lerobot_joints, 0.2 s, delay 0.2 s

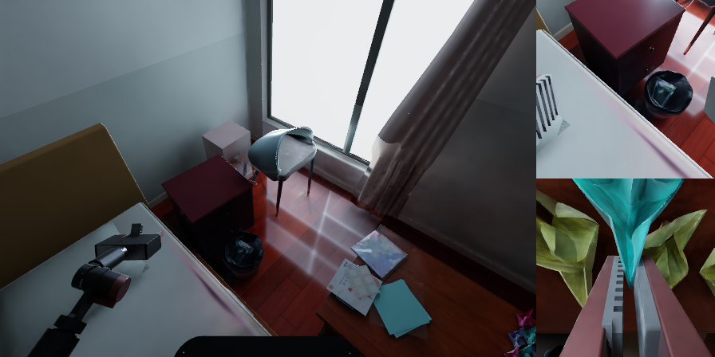R joints 65 -78 -44 -76 18 66 -15, 46 -634 53, -9 -14 -99, -54 -83 17, 5. L joints -79 -89 103 -102 15 43 -20, 551 390 217, 75 -1 -66, 1 -100 2, 70. Torso joints 308. Base. Camera 106 0 951, 69 0 -72, 0 -100 0
{"right_j1.pos": 64.7, "right_j2.pos": -77.6, "right_j3.pos": -44.2, "right_j4.pos": -76.2, "right_j5.pos": 18.2, "right_j6.pos": 65.8, "right_j7.pos": -14.6, "right_grip.pos": 7, "left_j1.pos": -78.9, "left_j2.pos": -88.7, "left_j3.pos": 103.3, "left_j4.pos": -101.6, "left_j5.pos": 15.3, "left_j6.pos": 43.1, "left_j7.pos": -20.5, "left_grip.pos": 100, "t1.pos": 308.0, "forward.pos": 0.0, "left.pos": 0.0, "turn_left.pos": 0.0}

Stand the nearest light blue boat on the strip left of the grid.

{"right_j1.pos": 58.2, "right_j2.pos": -77.0, "right_j3.pos": -41.6, "right_j4.pos": -93.8, "right_j5.pos": 22.1, "right_j6.pos": 79.1, "right_j7.pos": -11.3, "right_grip.pos": 5, "left_j1.pos": -78.9, "left_j2.pos": -88.7, "left_j3.pos": 103.3, "left_j4.pos": -101.6, "left_j5.pos": 15.3, "left_j6.pos": 43.1, "left_j7.pos": -20.5, "left_grip.pos": 100, "t1.pos": 308.0, "forward.pos": 0.0, "left.pos": 0.0, "turn_left.pos": 0.0}
